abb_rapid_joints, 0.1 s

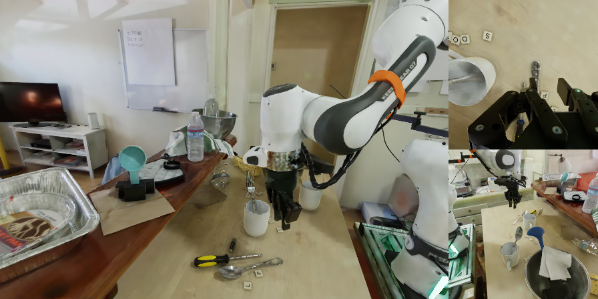R joints 59 -14 -46 -146 -16 127 -8, 391 87 144, -13 -7 -99, -55 84 1, 36. Camera 411 593 516, 27 -90 -34, -96 -29 3
MoveAbsJ [59.2,-14.1,-45.8,-145.9,-16.1,127.1,-7.6], vmax, fine, tool0;
g_MoveTo 35.6;

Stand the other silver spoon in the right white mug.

MoveAbsJ [63.5,9.6,-46.7,-129.2,0.8,118.3,-19.1], vmax, fine, tool0;
